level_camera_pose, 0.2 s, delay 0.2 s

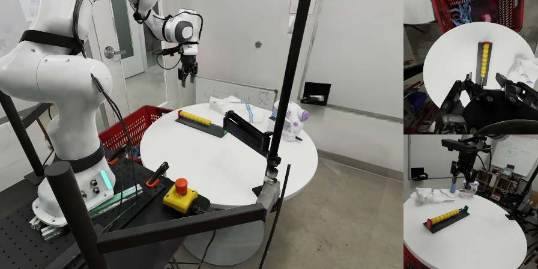R -67 430 1150, -3 100 1, 55 1 84, 70. Camera 687, 0 54 84, 100 0 0
R483607538497600501555501584070

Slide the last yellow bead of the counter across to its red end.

R478599537500600500557500582070
